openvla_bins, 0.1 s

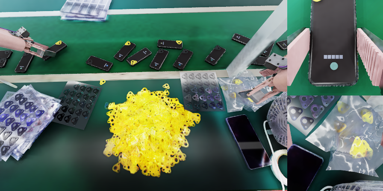R 310 -32 414, 0 12 99, 72 -68 8, 81. L -401 -189 609, 37 -1 93, 76 58 -30, 46. Camera 497, -1 -44 -90

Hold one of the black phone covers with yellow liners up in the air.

128 128 128 128 128 128 253 128 128 128 128 128 128 106
